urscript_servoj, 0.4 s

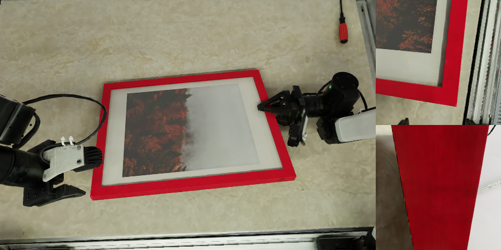R joints 7 132 49 68 -84 -82, 352 -187 64, -3 100 -3, 39 4 92, 20. L joints -25 78 70 -76 29 50, 183 224 192, -12 -48 -87, -96 -17 22, 49. Camera 141 9 758, 25 -1 -97, -4 -100 0
servoj([0.1277, 2.3009, 0.8625, 1.1856, -1.4732, -1.4342]) # right
rq_move(202) # right
servoj([-0.4345, 1.3562, 1.2276, -1.3265, 0.5019, 0.8768]) # left
rq_move(122) # left

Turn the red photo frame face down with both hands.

servoj([0.1282, 2.2890, 0.8629, 1.1452, -1.4645, -1.4436]) # right
rq_move(237) # right
servoj([-0.0278, 1.0195, 0.6743, -0.5716, 0.8545, 1.1285]) # left
rq_move(119) # left
